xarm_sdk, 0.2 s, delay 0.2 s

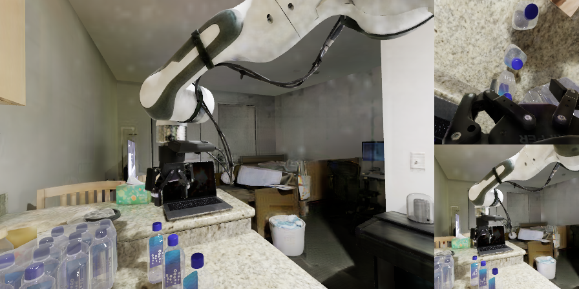R 564 60 277, 1 0 -100, -14 99 0, 89. Camera 111 324 434, 71 -70 1, -70 -71 -2
arm.set_servo_cartesian([564.2, 59.8, 276.7, -180.0, 0.8, -171.9])
arm.set_gripper_position(850)

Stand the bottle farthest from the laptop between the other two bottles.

arm.set_servo_cartesian([562.0, 60.5, 273.9, -180.1, -0.3, -171.9])
